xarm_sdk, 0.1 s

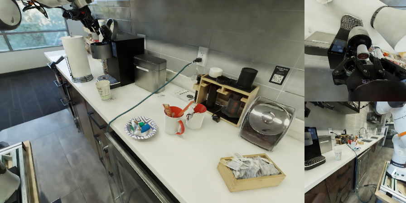R 637 500 366, 43 19 -88, -35 94 3, 49. Camera 256 -573 510, 54 66 -53, 78 -62 2
arm.set_servo_cartesian([637.2, 500.3, 366.5, 177.8, 27.8, -160.5])
arm.set_gripper_position(480)

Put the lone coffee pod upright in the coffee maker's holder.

arm.set_servo_cartesian([642.2, 507.6, 366.7, 179.8, 27.8, -161.1])
arm.set_gripper_position(287)
